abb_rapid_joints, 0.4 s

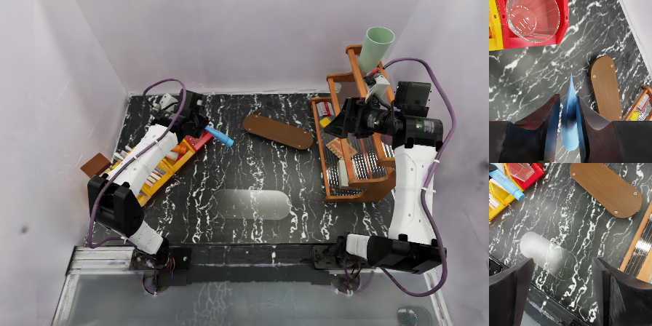R joints -10 72 92 -63 -42 -2, 286 -241 348, 66 56 -51, 38 -82 -42, 64. L joints -22 92 83 -41 -21 -72, 406 166 214, 70 10 -71, 62 -57 54, 14. Camera -176 2 947, 50 2 -86, 0 -100 -2
T_ROB_R: MoveAbsJ [-9.7,72.0,92.1,-62.9,-42.3,-2.1], vmax, fine, tool0;
T_ROB_R: g_MoveTo 64.4;
T_ROB_L: MoveAbsJ [-22.1,91.7,83.3,-41.3,-21.3,-72.0], vmax, fine, tool0;
T_ROB_L: g_MoveTo 14.1;

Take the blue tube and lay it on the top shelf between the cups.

T_ROB_R: MoveAbsJ [0.2,88.3,102.0,-64.6,-53.1,-7.1], vmax, fine, tool0;
T_ROB_R: g_MoveTo 57.3;
T_ROB_L: MoveAbsJ [-26.5,93.5,86.8,-30.9,-8.0,-78.9], vmax, fine, tool0;
T_ROB_L: g_MoveTo 0.0;
